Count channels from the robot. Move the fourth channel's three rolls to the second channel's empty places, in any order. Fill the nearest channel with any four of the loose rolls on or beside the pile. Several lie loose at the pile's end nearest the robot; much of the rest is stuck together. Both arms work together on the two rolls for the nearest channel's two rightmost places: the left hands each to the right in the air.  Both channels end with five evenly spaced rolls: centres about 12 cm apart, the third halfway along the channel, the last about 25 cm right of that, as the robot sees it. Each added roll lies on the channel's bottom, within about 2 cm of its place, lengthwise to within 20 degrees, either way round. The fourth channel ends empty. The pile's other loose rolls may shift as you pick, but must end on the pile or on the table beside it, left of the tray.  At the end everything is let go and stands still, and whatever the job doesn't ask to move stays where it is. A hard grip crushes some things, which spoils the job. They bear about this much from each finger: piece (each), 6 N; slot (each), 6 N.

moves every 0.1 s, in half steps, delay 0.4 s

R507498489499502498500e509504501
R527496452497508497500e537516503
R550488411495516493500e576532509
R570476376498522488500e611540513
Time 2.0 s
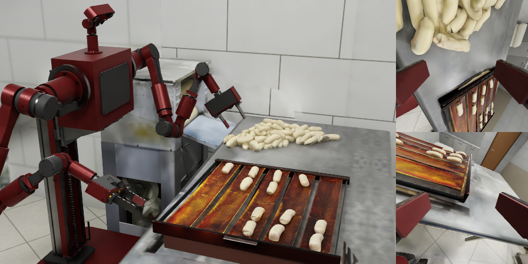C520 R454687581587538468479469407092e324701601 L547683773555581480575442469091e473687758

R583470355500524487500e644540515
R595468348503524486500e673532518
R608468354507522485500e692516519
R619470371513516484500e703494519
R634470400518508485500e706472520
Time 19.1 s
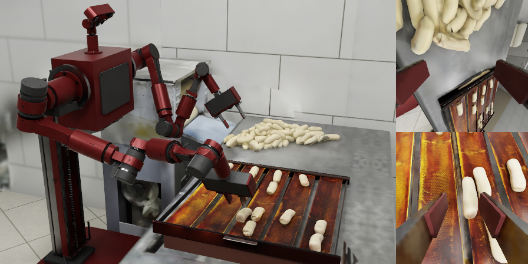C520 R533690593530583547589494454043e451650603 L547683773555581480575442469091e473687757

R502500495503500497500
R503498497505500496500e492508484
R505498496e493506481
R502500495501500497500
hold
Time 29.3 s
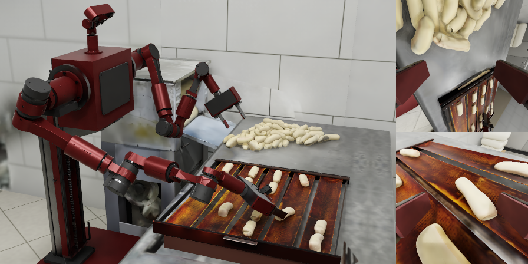C520 R568700600576558529533502406092e443668617 L547683773555581480575442469091e473687757

R490500514
R491500512
R491500512499500498500
R493498511
R495498510497500499500
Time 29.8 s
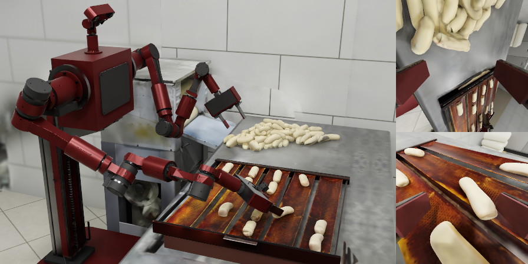C520 R566699603577558528534501406092e442671621 L547683773555581480575442469091e473687757

R499484498
R505470490e506492483
R504480492e505494483
R500494494
hold
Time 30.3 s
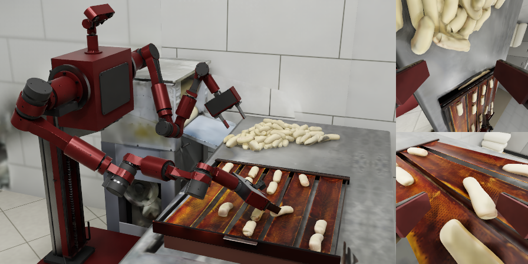C520 R564699605577557528534499406092e441672624 L547683773555581480575442469091e473687757

hold
hold
R504502501498498501500e504494494
R514508497494492502500e511482479
R523514494491486503500e519468459
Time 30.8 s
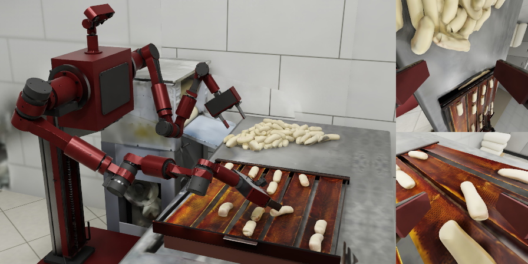C520 R564695604577558528534499406092e442671621 L547683773555581480575442469091e473687757

R529512487489484504500e524454444
R527514488487482505500e526446437
R523510487489480504500e523440436
R515508488491482503500e519442442
R508502493492486503500e513452455
R503502497494490502500e509470471
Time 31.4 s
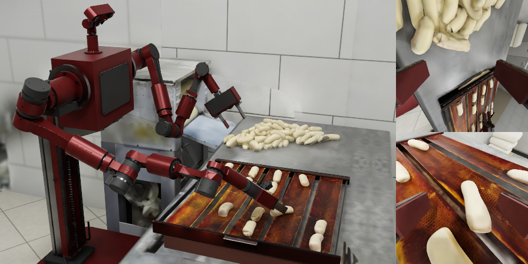C520 R568699605572562532543496410092e445666615 L547683773555581480575442469091e473687757

R501498496e504486488
R501498497
hold
hold
hold
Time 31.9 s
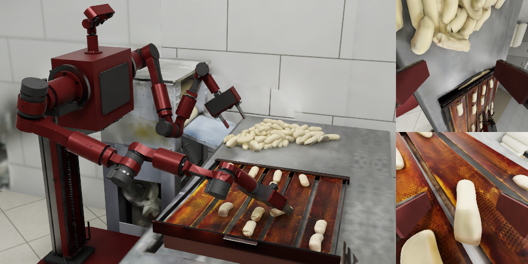C520 R572702603565567537557490418092e449653602 L547683773555581480575442469091e473687757

hold
R500500500500500500460
R500500500500500500460
R500500500500500500460
R500500500500500500472
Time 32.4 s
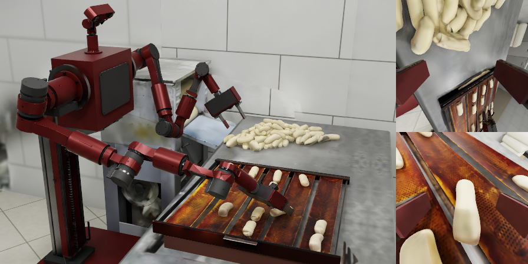C520 R572701603565567537557490418092e450653602 L547683773555581480575442469091e473687757

R500500500500500500490
hold
hold
hold
hold
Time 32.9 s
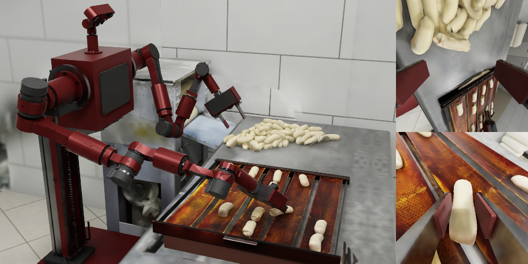C520 R572701603565567536557489418032e450653602 L547683773555581480575442469091e473687757

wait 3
R492468501
R486436503
R486424503
R487424505
R492458501
R498488501
hold
hold
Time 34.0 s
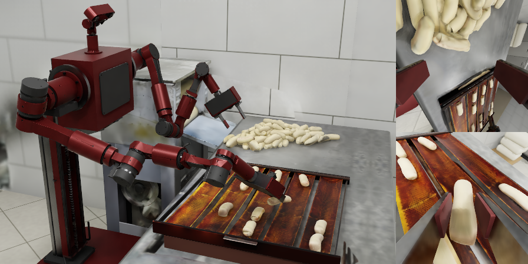C520 R569689602565567536556489418031e450654606 L547683773555581480575442469091e473687757

hold
R493502498500498500500e498502494
R476508487499490503500e494504477
R452514475498478505500e488502451
R429518458500470506500e481504430
R408520446501466508500e473506416
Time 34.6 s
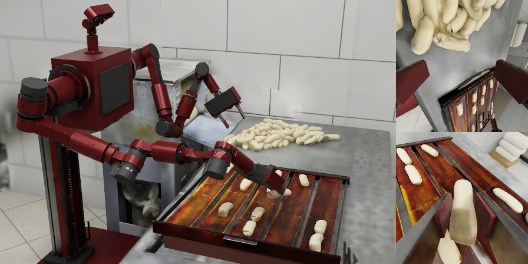C520 R569684602565566536557489418031e450653606 L547683773555581480575442469091e473687757

R388520439503462508500e464506409
R375518433505460507500e457506407
R371514432508462505500e454504408
R374506435510466505500e453502417
R385500442510472503500e456502431
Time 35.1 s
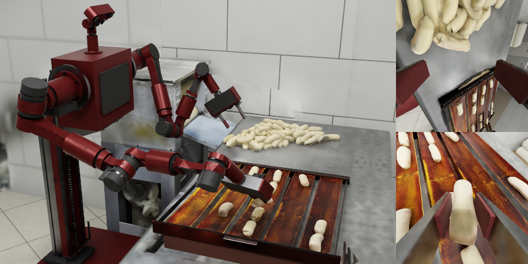C520 R554689596553570549574491433031e447655594 L547683773555581480575442469091e473687757

R411496454509480501500e464502447
R447498471506488500500e478500468
R479500489e491498488
R496498499
hold
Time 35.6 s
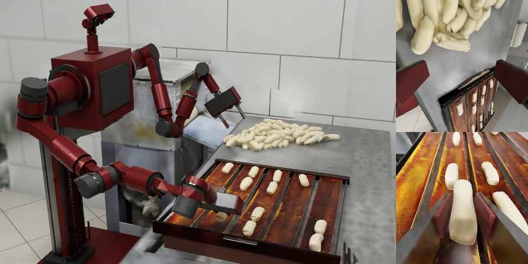C520 R520691579529567569593498463031e435656572 L547683773555581480575442469091e473687757

hold
hold
R500514500e498502501
R499540498e496510499
R499546498503502501500e494512500
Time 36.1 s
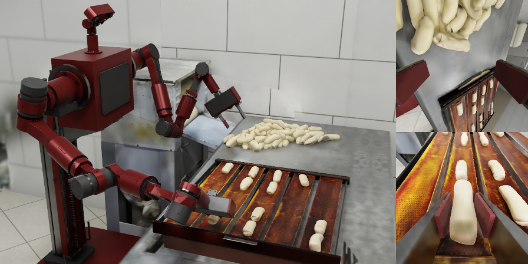C520 R515691576526565571594499466031e432656568 L547683773555581480575442469091e473687757

R500524500e496506501
R500506500
hold
hold
hold
R500498500500500500518
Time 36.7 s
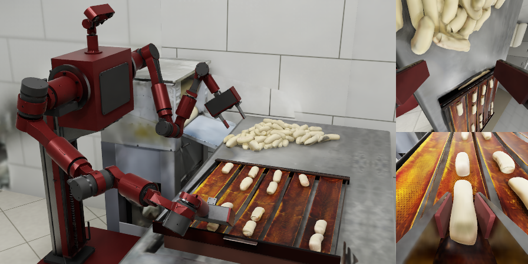C520 R514698577526564572594500466031e432657568 L547683773555581480575442469091e473687757

R500496500500500500518
R500482500
R501470502
R501456502
R500446500
R500466500
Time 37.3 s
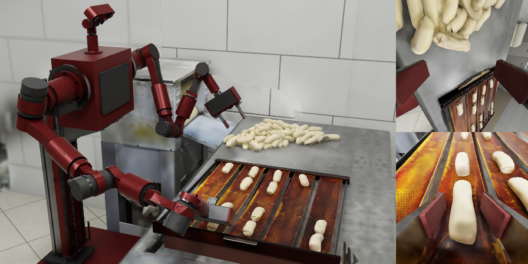C520 R514698577526564572594500466049e432657568 L547683773555581480575442469091e473687757

R500492500
hold
hold
hold
hold
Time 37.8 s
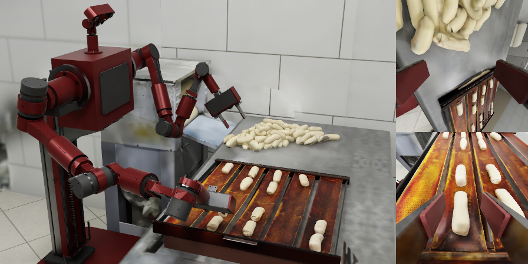C520 R515687576527565571594499466049e433655568 L547683773555581480575442469091e473687757

L500500500500500500460
L500500500500500500460
L500500500500500500470
L500500500500500500483
L500500500500500500494
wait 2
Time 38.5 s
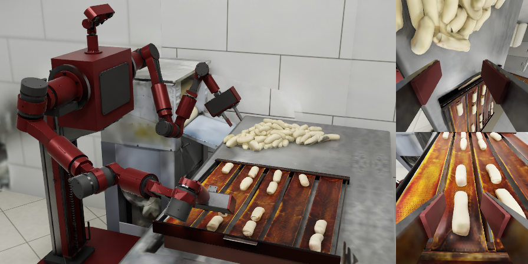C520 R515688576527565571594499466049e433655568 L547683773555581480575442469050e473687757

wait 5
L503502501e502500499
L510504503505500502500e506496500
L520508508511498507500e513492500
L532512512516498509500e519488499
L540516515521498511500e523484498
L543516518526498514500e526480497
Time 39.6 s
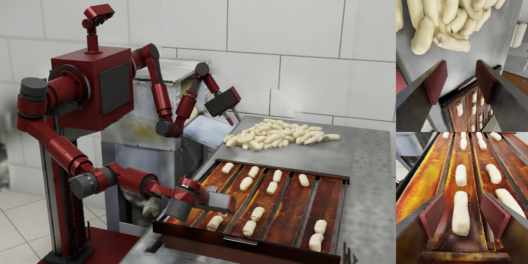C520 R515688576527565571594499466049e433655568 L547684773555581480575442468039e473687757

L547516523529498515500e529478498
L550516526531498516500e532474499
L551514528536500517500e533472498
L550510531538502516500e533470496
L548506533538504516500e533468498
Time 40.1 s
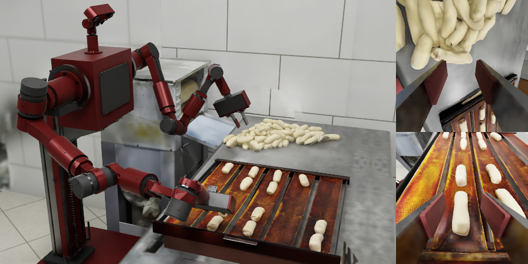C520 R515688576527565571594499466049e433655568 L555688776547588495580455461039e478684757

L548502531538506518500e534466500
L547498530538508518500e534466500
L544494527538510516500e532466499
L541492525535510515500e527468499
L537490520533510515500e527468499
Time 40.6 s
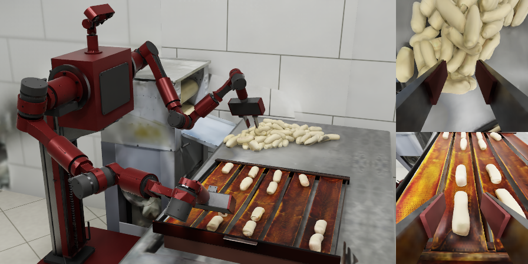C520 R515688576527565571594499466049e433655568 L568692784533591525585483449039e486676756

L533488515529512515500e523470500
L530488512524512513500e520474501
L525490510520508508500e515480501
L519494506515506505500e511486500
L511496502508504504500e506490500
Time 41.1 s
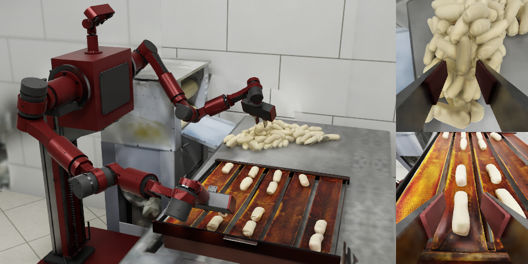C520 R515688576527565571594499466049e433655568 L580691791522581554579518441039e494667756

L503498503e504496501
hold
hold
hold
hold
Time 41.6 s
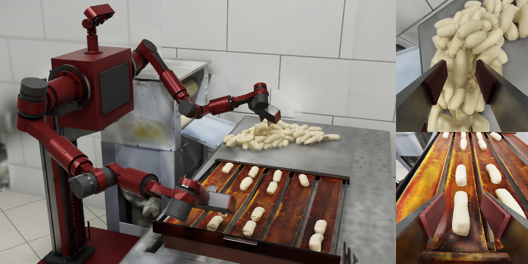C520 R515688576527565571594499466049e433655568 L585689792521575563574530439039e498664756

L498520507e493512505
L493558522500502500500e481538513
L491568527e476544515
L495538515e486524509
L499508503
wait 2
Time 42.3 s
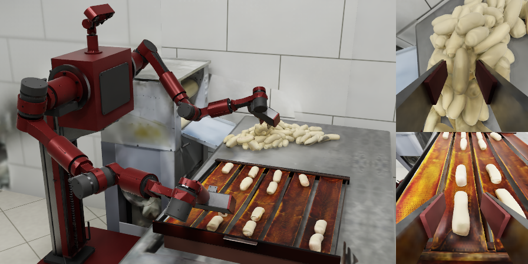C520 R515688576527565571594499466049e433655568 L585693795522574563573530439039e496666757

hold
L500502500500502500488
L502502499500502500488
hold
hold
hold
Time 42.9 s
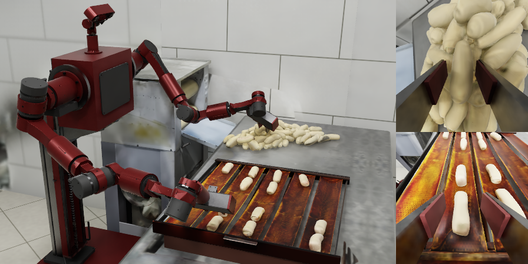C520 R515688576527565571594499466049e433655568 L584699797522574563573531439035e495669759

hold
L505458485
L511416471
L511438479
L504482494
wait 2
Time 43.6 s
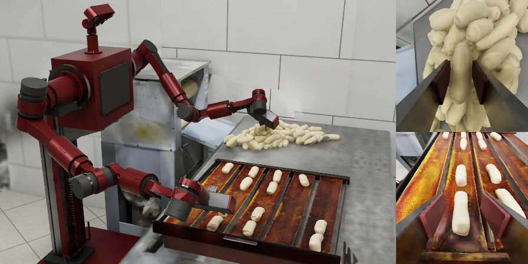C520 R515688576527565571594499466049e433655568 L585694795522575563572531438029e496668758

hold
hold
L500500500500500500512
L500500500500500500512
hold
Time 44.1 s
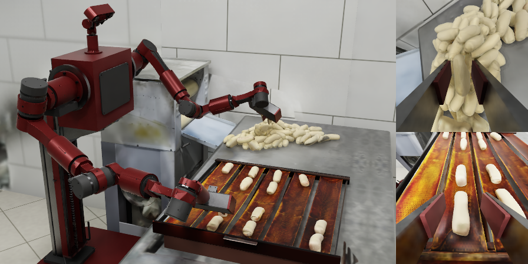C520 R515688576527565571594499466049e433655568 L586687793523574563573530438028e498663756

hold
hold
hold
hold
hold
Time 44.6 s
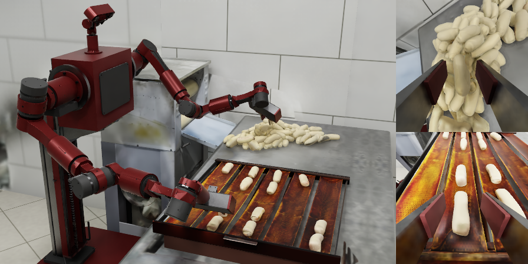C520 R515688576527565571594499466049e433655568 L586687793523574563573530438039e498662757

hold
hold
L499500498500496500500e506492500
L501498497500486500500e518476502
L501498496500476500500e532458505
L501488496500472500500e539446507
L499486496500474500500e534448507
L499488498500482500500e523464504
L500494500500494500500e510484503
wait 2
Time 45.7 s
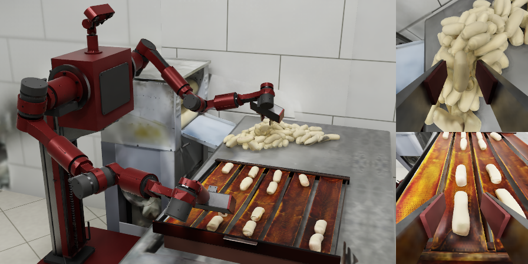C520 R515688576527565571594499466049e433655568 L586688792513574566581531450039e503656757

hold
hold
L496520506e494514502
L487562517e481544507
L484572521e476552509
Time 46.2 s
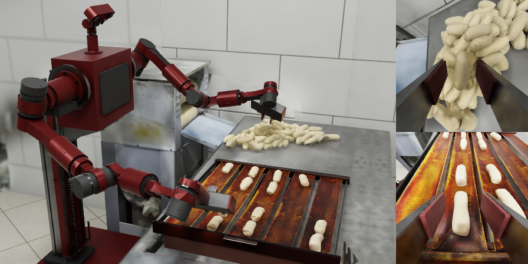C520 R515688576527565571594499466049e433655568 L586686792508574566584530456039e505653758

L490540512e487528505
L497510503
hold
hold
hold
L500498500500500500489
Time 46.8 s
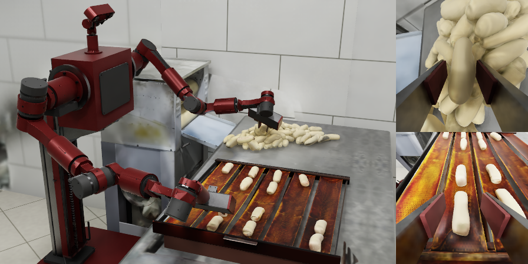C520 R515688576527565571594499466049e433655568 L583698795507575566584531456039e502659759

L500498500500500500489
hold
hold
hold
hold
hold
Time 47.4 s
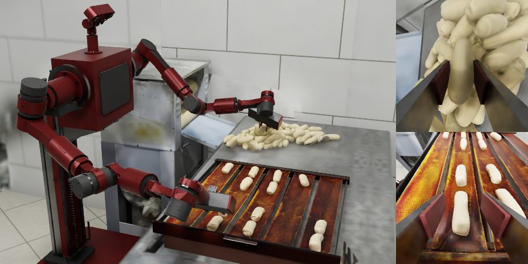C520 R515688576527565571594499466049e433655568 L583698795507575566584531456030e502659759

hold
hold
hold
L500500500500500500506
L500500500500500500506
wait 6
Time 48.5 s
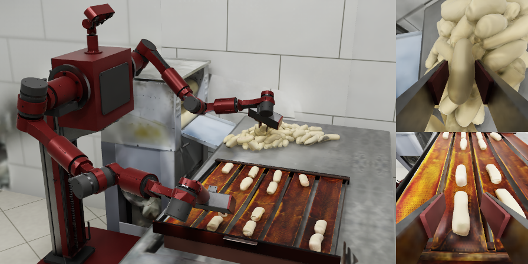C520 R515688576527565571594499466049e433655568 L583698795507574566584531456035e502659759

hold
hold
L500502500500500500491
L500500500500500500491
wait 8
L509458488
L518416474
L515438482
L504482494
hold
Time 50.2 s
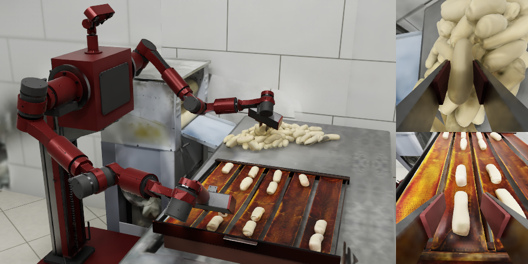C520 R515688576527565571594499466049e433655568 L583698795507574566584531456028e502659759

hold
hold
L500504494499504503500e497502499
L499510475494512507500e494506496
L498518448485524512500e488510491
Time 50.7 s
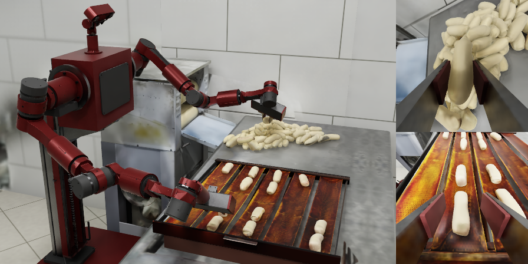C520 R515688576527565571594499466049e433655568 L586686792508574567585530456028e506652758

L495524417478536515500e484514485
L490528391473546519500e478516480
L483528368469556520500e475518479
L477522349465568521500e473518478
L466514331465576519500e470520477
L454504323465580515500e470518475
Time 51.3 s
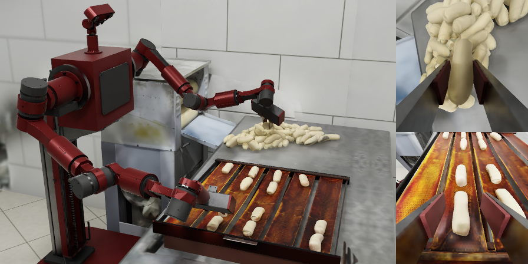C520 R515688576527565571594499466049e433655568 L585690778514583554569531435028e503654756

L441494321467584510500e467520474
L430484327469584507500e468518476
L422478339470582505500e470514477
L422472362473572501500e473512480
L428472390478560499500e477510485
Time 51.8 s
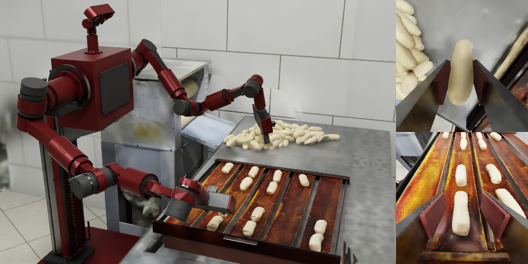C520 R515688576527565571594499466049e433655568 L578694740521596517513515402028e497658750

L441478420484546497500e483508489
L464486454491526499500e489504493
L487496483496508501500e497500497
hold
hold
